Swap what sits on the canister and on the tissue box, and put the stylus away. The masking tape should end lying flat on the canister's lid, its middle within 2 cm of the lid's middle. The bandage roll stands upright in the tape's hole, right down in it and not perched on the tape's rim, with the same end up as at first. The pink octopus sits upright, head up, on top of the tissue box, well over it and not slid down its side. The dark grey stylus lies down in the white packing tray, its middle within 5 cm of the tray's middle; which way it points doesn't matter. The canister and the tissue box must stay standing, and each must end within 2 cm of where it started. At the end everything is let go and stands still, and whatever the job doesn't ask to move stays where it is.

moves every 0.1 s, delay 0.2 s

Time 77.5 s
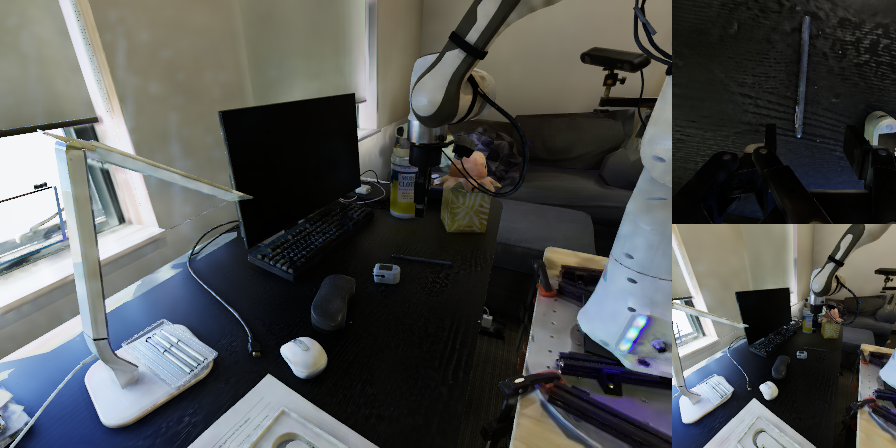C525 R548588447499600498467498406053e605446378

R501512493
R501512493
R501510493
R501507493
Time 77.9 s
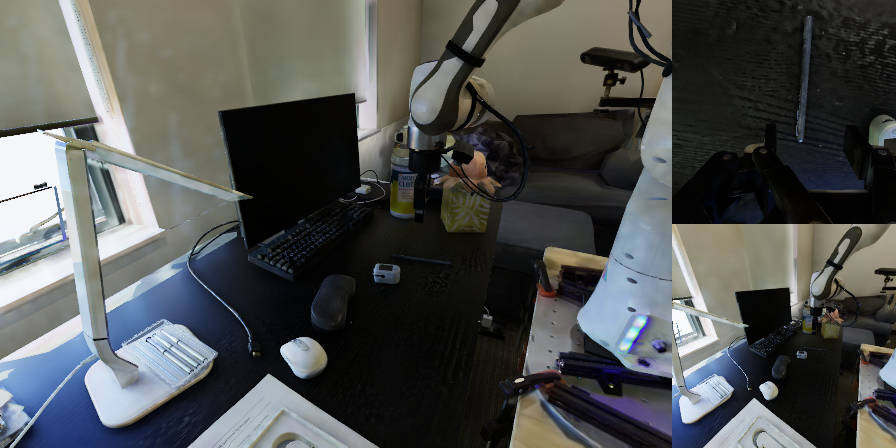C525 R548591447499600498467498406053e603447380

R501504493
R501502493
R501502493
R501501494
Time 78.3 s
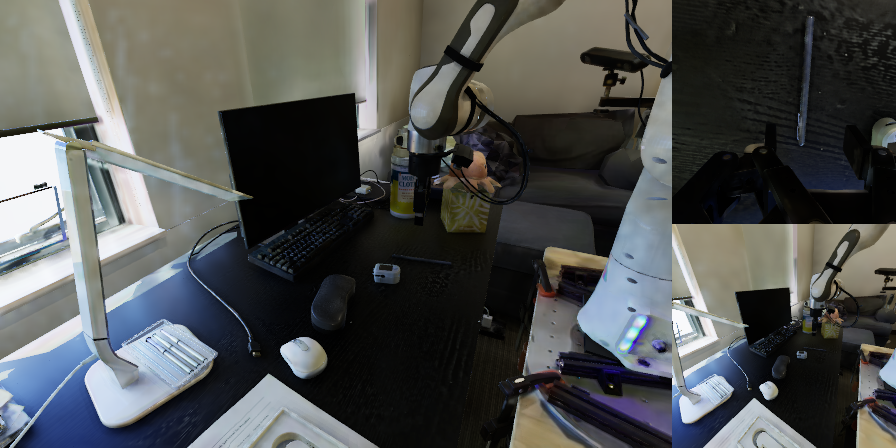C525 R548593447499600498467498406053e602447381

R503500495
R503498498
R504497500
R503496501
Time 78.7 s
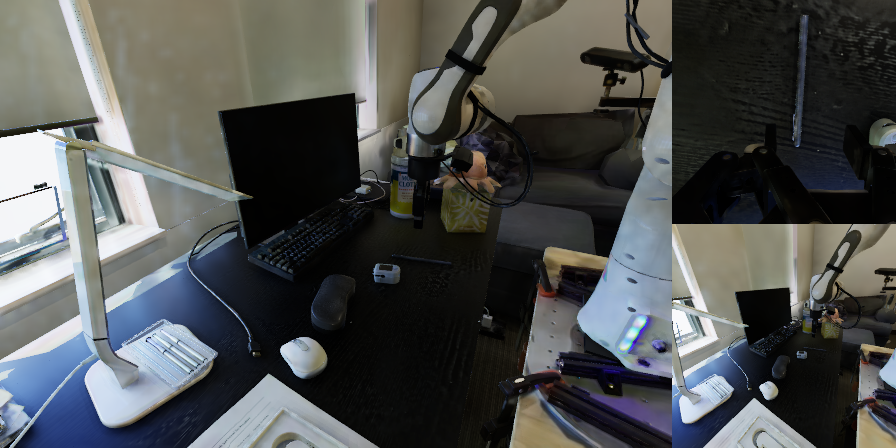C525 R548594445500600500467500406053e602447381

R502496501
R501496500
R500497499
R500498498
